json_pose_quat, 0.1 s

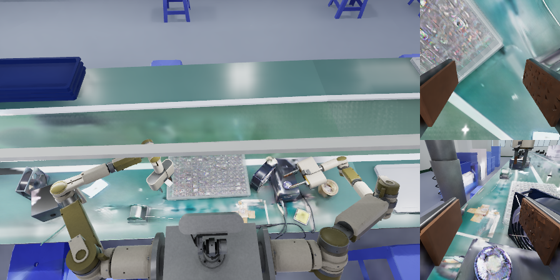R 392 -419 184, -28 94 -19, 96 29 0, 57. L 410 229 151, 0 0 -100, -77 64 0, 66. Camera -106 8 1372, 54 -2 -84, -4 -100 0
{"right": {"position": [0.392, -0.419, 0.184], "rotation": [0.511, -0.461, -0.619, -0.378], "gripper": 0.057}, "left": {"position": [0.410, 0.229, 0.151], "rotation": [0.001, -0.425, 0.905, 0.000], "gripper": 0.066}}

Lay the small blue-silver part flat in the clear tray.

{"right": {"position": [0.390, -0.416, 0.196], "rotation": [0.511, -0.462, -0.618, -0.379], "gripper": 0.058}}
